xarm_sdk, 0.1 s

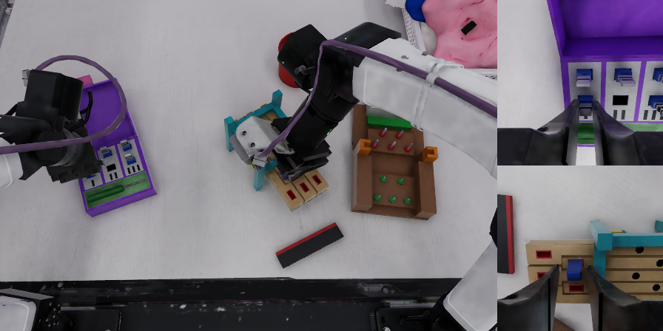R 249 -65 101, -31 46 -83, 86 52 -4, 29. L 272 287 55, 39 18 -90, 36 -93 -3, 13. Camera -3 6 699, 40 -1 -92, -1 -100 1
right.set_servo_cartesian([248.9, -64.7, 100.8, -177.4, -33.8, 119.6])
right.set_gripper_position(276)
left.set_servo_cartesian([271.6, 286.8, 54.7, -177.8, -25.7, 19.9])
left.set_gripper_position(124)

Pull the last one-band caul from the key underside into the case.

right.set_gripper_position(271)
left.set_servo_cartesian([271.6, 286.8, 54.7, -177.8, -25.7, 19.8])
left.set_gripper_position(272)
